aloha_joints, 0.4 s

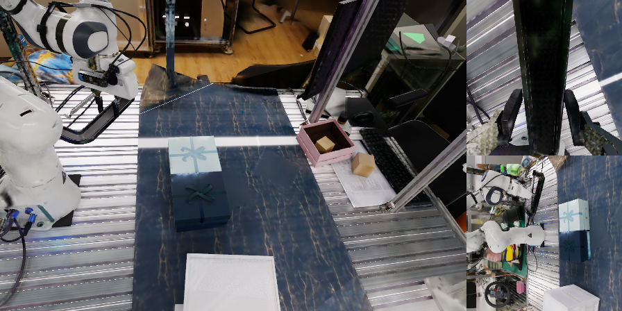R joints 53 -19 11 -167 1 138 45, 141 251 112, -6 -18 -98, 88 -47 4, 46. Camera 317 -508 773, 22 63 -74, 97 -17 15
[0.925, -0.326, 0.188, -2.917, 0.019, 2.405, 0.790, 0.56]

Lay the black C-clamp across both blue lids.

[0.952, -0.410, 0.175, -2.926, 0.074, 2.359, 0.737, 0.00]
